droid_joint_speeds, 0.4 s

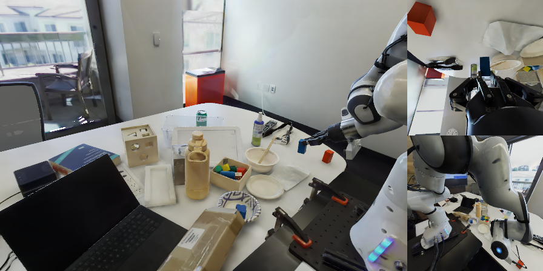R joints -78 41 18 -124 96 144 -162, 382 -410 140, 77 6 -63, -8 100 -1, 30. Camera 29 524 632, 65 -59 -47, -66 -75 3

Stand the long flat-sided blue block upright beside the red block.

[0.32, 0.18, -0.41, 0.18, 0.21, -0.32, 0.01, 1.00]
